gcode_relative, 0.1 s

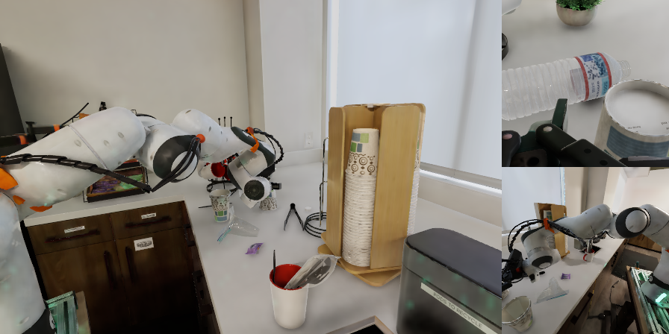R 850 342 108, 67 69 -28, 72 -70 0, 89. Camera 138 -563 501, 56 79 -25, 81 -59 -5

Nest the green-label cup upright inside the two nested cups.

G91 G1 X-0.1 Y-0.1 Z-12.3
